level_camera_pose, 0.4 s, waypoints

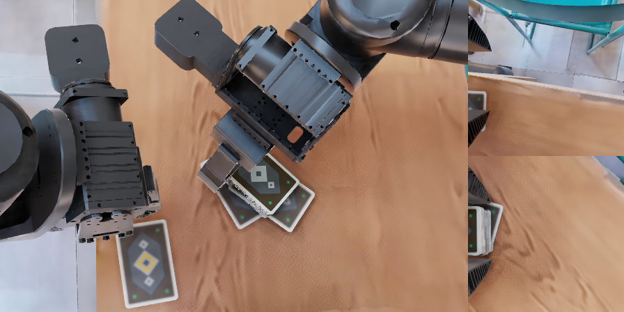R 134 677 199, -1 100 0, 65 0 76, 64. L -16 658 122, -1 100 0, 98 1 20, 69. Camera 696, 19 94 28, 98 -19 0
R533669300499600500565500576064 L496665281499600500598501520069

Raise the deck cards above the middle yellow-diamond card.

R534669300500600500566500576047 L496665281499600500598501519070
